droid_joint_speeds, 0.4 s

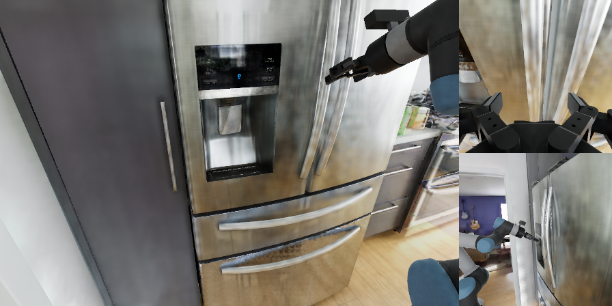R joints -203 -120 131 -159 -71 -12, 473 36 434, 87 0 -50, 0 -100 0, 85. Camera -24 508 522, 86 -26 -43, -30 -95 -3

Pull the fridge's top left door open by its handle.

[0.08, 0.12, -0.12, -0.01, -0.06, 0.04, 0.34]
